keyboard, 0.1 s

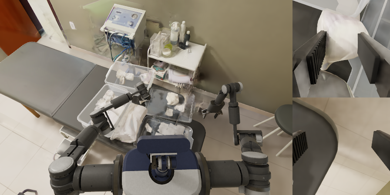R 444 1160 598, -1 100 -4, 100 2 1, 75. L -44 1212 801, -7 87 49, 99 2 11, 34. Camera 1276, -1 83 56, 100 2 0

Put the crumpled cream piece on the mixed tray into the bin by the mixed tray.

L> d7 r19 s12 x3
